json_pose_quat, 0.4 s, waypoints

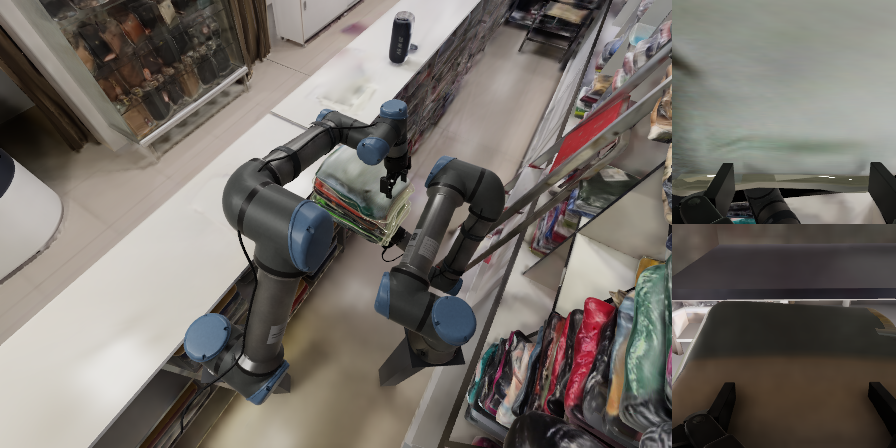R 515 -172 267, 57 76 31, -80 60 0, 88. L 466 -250 472, -13 -16 -98, 73 -68 1, 88. Camera -197 1 1326, 53 -3 -85, -7 -100 0
{"right": {"position": [0.515, -0.172, 0.267], "rotation": [0.723, -0.263, 0.527, 0.361], "gripper": 0.088}, "left": {"position": [0.466, -0.250, 0.472], "rotation": [0.045, 0.912, 0.398, -0.093], "gripper": 0.088}}

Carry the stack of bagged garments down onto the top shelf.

{"right": {"position": [0.518, -0.176, 0.238], "rotation": [0.723, -0.260, 0.527, 0.363]}, "left": {"position": [0.469, -0.253, 0.441], "rotation": [0.043, 0.911, 0.398, -0.095]}}
